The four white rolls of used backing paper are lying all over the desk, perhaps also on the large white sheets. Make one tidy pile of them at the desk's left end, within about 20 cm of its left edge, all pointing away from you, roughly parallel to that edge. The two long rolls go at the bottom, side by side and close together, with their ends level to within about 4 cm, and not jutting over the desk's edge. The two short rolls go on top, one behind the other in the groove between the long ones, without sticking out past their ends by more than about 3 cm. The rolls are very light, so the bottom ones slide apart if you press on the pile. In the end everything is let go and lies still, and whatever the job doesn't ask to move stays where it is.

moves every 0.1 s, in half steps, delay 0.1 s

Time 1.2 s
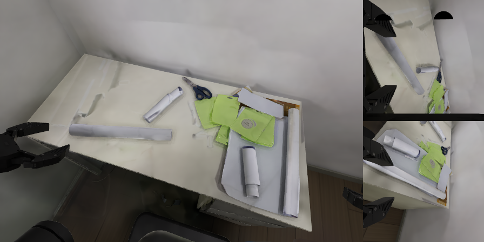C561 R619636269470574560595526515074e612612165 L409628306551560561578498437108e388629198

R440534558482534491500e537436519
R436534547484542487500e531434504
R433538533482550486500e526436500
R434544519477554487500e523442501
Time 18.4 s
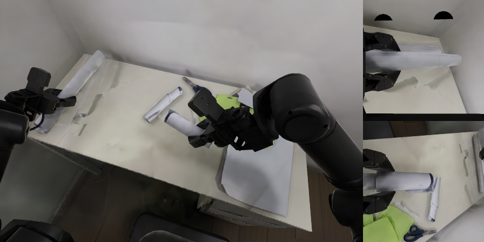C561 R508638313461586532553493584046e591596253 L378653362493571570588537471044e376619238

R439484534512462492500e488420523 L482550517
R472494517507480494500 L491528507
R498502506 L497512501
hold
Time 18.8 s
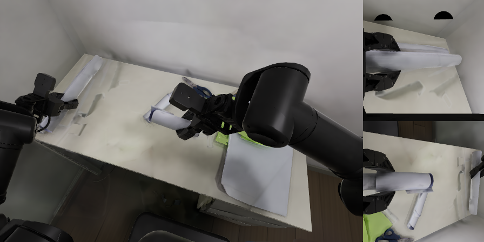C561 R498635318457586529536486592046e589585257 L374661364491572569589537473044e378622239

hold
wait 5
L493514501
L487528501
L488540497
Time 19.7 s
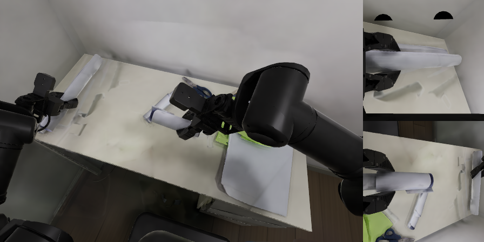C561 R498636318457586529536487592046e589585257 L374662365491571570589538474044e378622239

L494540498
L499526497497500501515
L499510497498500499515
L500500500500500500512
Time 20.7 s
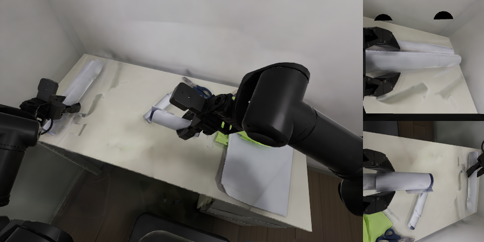C561 R498636318457586529536487592046e589585257 L372668365491572569589537474058e379623237

L509450461500502500500
L517438448500506500500
L545426443503520499523
L569424437503534499523
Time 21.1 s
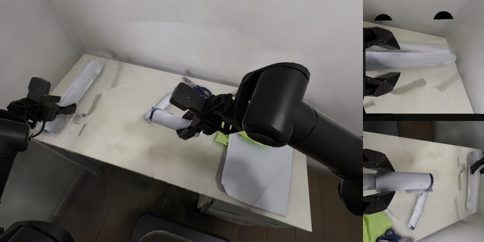C561 R498636318457586529536487592046e589585257 L376657357494572570588537470060e377622232

L592432444503546499518
L602440451505554498507
L607454459503556497500
L605462465501556496500
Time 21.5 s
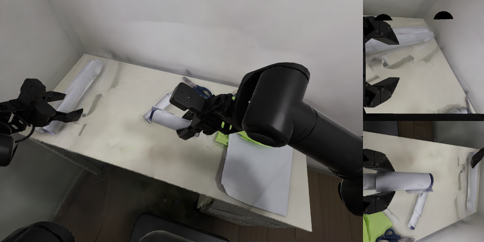C561 R498636318457586529536487592046e589585257 L396644346520570569574536442080e373617222

L607464470501558496500
L603466470501558496500
L604468471500556496500
L606470472498556495500
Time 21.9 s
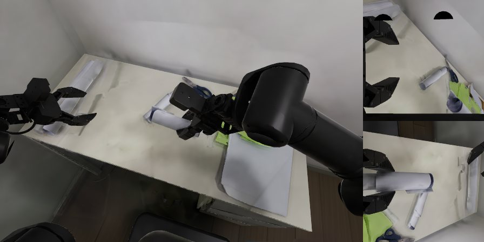C561 R498636318457586529536487592046e589585257 L418636339549568555544535417080e371612225

L606468474498558495500
L605468475499558497500
L603468475499556497500
L604470473497556497500
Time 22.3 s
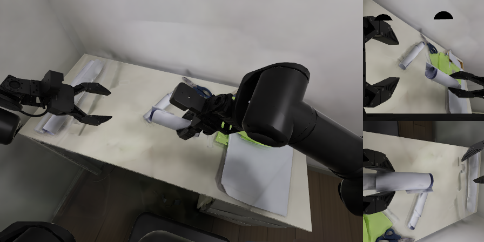C561 R498636318457586529536487592046e589585257 L441629333569566528507533406080e369603238

L594474475497552497500
L584478478496546499500
L567486484496538500500
L553490487497532501500
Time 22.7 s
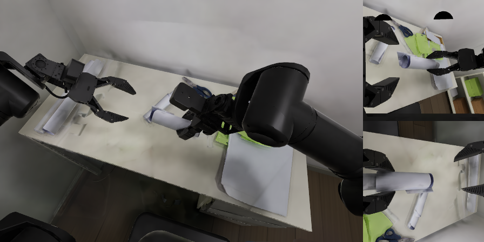C561 R498636318457586529536487592046e589585257 L461622327577564500474532409080e370586255

L526502493497516501500
L505510498
L497508501
hold
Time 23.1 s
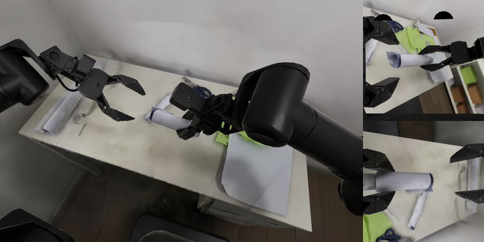C561 R498636318457586529536487592046e589585257 L466621326576564492464531412080e374575263

hold
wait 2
L519516497
L539530494
L553544487
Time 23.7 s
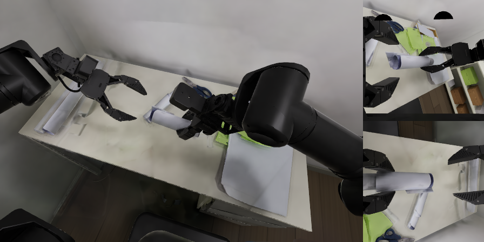C561 R498636318457586529536487592046e589585257 L468623327577564493465531412080e375574264

L558550485
L552548484
L545542486
L536532491
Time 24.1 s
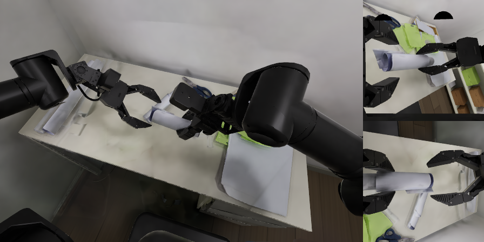C561 R498636318457586529536487592046e589585257 L479632325576564492465531412080e379570269

L527524492
L515510495500500500460
L506502496500500500460
L503498499500502500466
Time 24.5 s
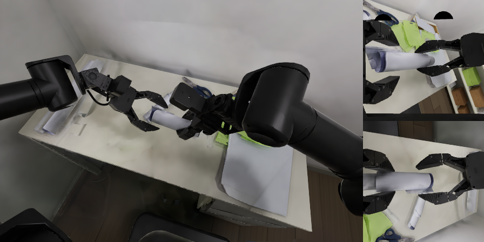C561 R498636318457586529536487592046e589585257 L483636324576564492465531412064e382569273

L500498500500502500484
L500498500500500500495
L501498498500500500495
L501498498500500500495
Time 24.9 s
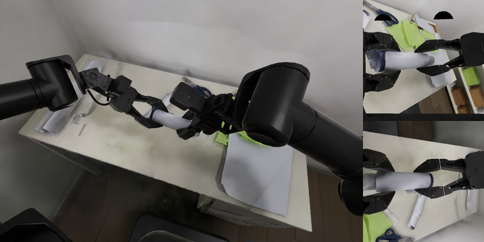C561 R498636318457586529536487592046e589585257 L483636324576564492465531412045e382569273

L500498500500500500505
hold
R500500500500500500534
R501498498500500500534
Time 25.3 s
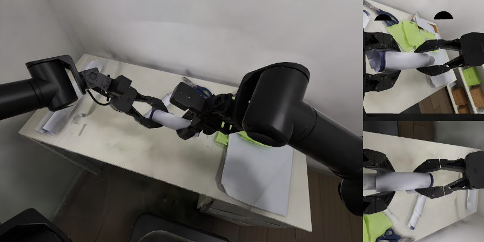C561 R498636318457586529536487592049e589585257 L483636324576564492465531412045e382569273

R507486494500500500527
R513472490500500500511e518458492
R527450487e529442486 L478500506
R544440488 L456500512
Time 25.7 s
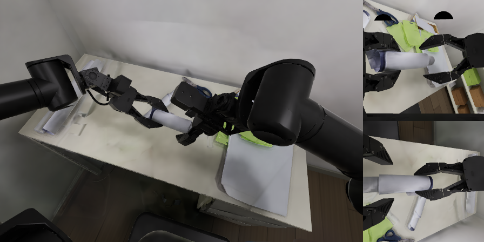C561 R500632315457586528535488593079e591581255 L483635324576564491464530412045e381570272

R559438481 L427502531500494500500
R569438474 L411504539500490500500
R577452475e564454444 L395506557497476501500
R574466476e561460439 L389506567495464502500
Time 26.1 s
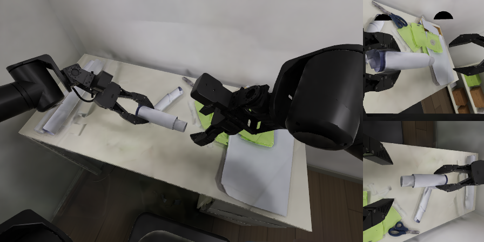C561 R511621311457586528535487593079e600573249 L468636329576564494468529410045e377575267

R570482481 L387508577493454501500
R559488483 L390506581491448501500
R532494489 L393506584491444501500
R512498498 L395506583492442499500
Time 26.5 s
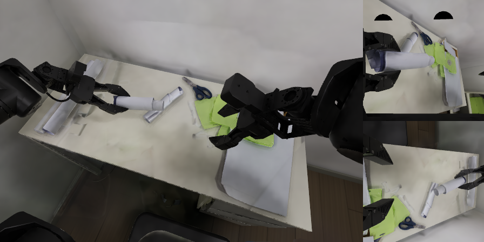C561 R523617307457586529536487592079e609568239 L446638344574566515500523403045e371583258

Re503482493 L395506583490442498500
Re503478493 L394508580491442496500
R506500502 L395506583493442497500
R504500501 L392510579491442496500
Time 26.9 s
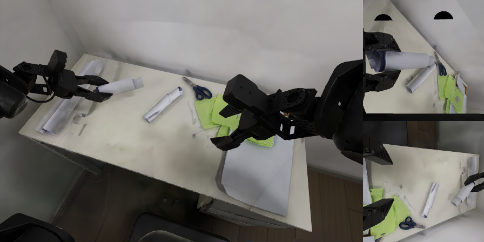C561 R524617306457586529535487593079e610566238 L425640361563566540540516410045e370587254

L392510579491444494500
L391512579491444494500
L389518576491442494500
Re502482494 L388518575491442494500
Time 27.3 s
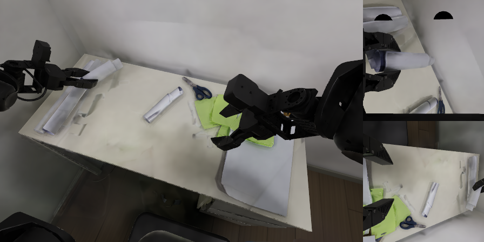C561 R524617306457586529536487592079e610566237 L404641378547566559574508433045e371584257

Re500480494 L392526569491448494500
R504500501 L397530564493454497500
L411540550494464500500
L421544541496472500500
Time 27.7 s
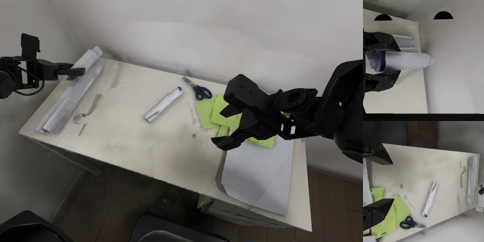C561 R524617306458586529536487592079e611564237 L385644392528566569593500462045e376577267

L440548530497484501500
L455548521499494504500
L474534507
L485516500
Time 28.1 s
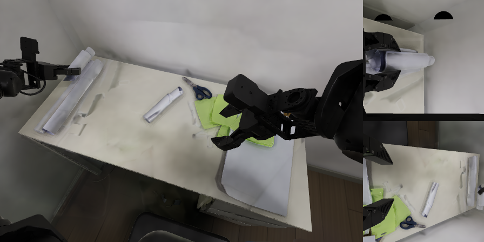C561 R524617306457586529536487592079e611564237 L376651398522567571596499471045e383578276

L494502500
L496500500
hold
hold
hold
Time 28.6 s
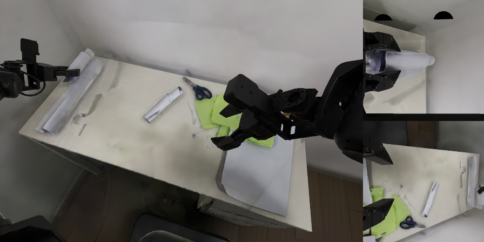C561 R524617306457586529536487592079e611564237 L374652398521567571596500472045e384579276

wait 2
L500516500
L500532500
L501542498
L499540497
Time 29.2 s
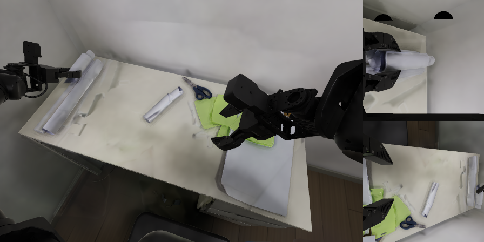C561 R524617306457586529536487592079e611564237 L375656399521567571596500471045e385581277

L498522499497500501515
L496508499497500501515
L497498501500500500512
L499502497500500500505
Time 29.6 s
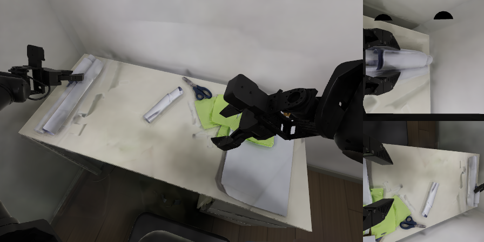C561 R524617306457586529536487592079e611564237 L374659399521568571596501471056e387583279

hold
hold
hold
hold
